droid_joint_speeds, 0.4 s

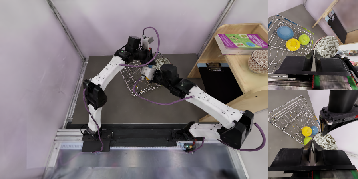R joints 41 72 64 -18 10 -48, 334 -87 277, 77 46 -45, 62 -35 70, 8. L joints -34 119 121 -32 32 -16, 409 -90 290, 30 -85 -43, -70 -50 51, 5. Camera -111 19 854, 49 3 -87, 0 -100 -4

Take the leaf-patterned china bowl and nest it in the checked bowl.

[0.00, 0.00, -0.01, -0.01, -0.02, 0.00, 1.00, 0.00, -0.02, -0.04, 0.04, -0.01, -0.03, 0.65]
